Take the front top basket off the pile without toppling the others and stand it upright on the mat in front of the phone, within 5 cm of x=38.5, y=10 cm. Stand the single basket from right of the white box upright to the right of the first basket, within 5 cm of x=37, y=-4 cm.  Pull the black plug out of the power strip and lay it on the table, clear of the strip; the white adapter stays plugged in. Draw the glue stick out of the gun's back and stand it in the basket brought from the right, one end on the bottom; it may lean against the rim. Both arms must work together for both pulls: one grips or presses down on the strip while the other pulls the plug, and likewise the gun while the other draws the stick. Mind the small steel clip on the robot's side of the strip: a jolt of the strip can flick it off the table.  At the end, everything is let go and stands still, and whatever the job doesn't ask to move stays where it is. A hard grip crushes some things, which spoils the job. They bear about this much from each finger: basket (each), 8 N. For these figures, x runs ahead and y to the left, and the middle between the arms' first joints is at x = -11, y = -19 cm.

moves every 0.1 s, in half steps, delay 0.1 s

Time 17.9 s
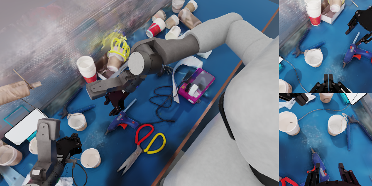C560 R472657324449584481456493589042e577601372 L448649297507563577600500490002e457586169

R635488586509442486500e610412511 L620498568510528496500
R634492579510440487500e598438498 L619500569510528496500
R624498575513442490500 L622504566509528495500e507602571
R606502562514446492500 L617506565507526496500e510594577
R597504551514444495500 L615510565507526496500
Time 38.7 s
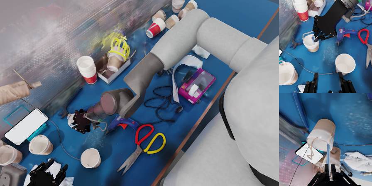C560 R439662310429570497534531412005e544590360 L438652274530556577593500464044e457563172

hold
R500500500499500499518
R500500500499500499518
R500500500500500500514
hold
hold
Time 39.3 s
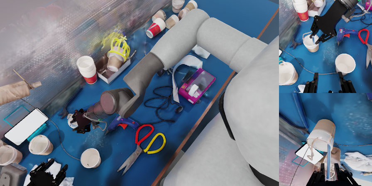C560 R439662310429570497534531411022e545590360 L438652274530556577593500464044e457563172

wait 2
R513488502
R525474501
R547450505
R564434506
R578420509
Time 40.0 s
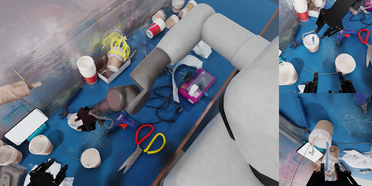C560 R445658310430571497535531411022e548588363 L438652274530556577593500464044e457563172

R586414509
R565432510
R541454508
R520478503e521502508
R506490500e508508503
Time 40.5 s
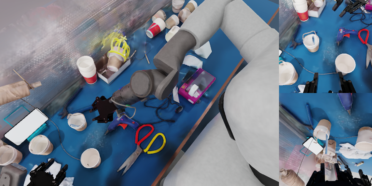C560 R462642312429571497535531411022e563581371 L438652274530556577593500464044e457563172

hold
hold
hold
hold
hold
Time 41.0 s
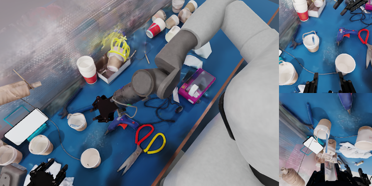C560 R462641312429571497535531411022e563582371 L438652274530556577593500464044e457563172

hold
hold
hold
hold
hold
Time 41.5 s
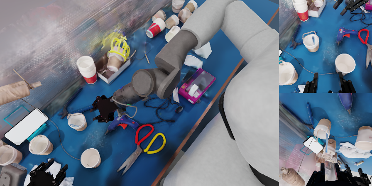C560 R462641312429570497535531411022e563582371 L438652274530556577593500464044e457563172

hold
hold
hold
hold
hold
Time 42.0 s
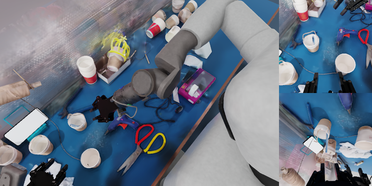C560 R462641312429570497535531411022e563582371 L438652274530556577593500464044e457563172

done
